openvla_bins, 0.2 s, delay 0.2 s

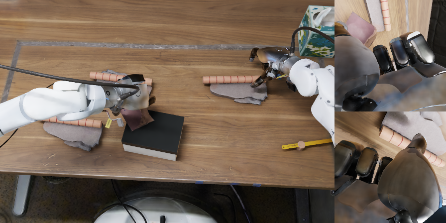R 276 -119 1230, -21 43 88, -5 89 -45, 82, tips -30 -122 242, -28 -217 242, -3 -143 149, 20 -139 146, 38 -145 136. L -105 -25 1116, -21 6 98, 88 -42 21, 85, tips -31 116 243, -32 215 243, -4 148 149, 15 150 144, 34 154 132. Camera 1114, 0 -44 -90

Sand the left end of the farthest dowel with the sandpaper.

128 131 136 128 128 129 125 133 115 128 132 144 129 128 128 128 128 128 128 128 128 128 127 136 141 130 127 127 237 128 128 128 128 128 128 128 128 128 128 128 128 128 128 128
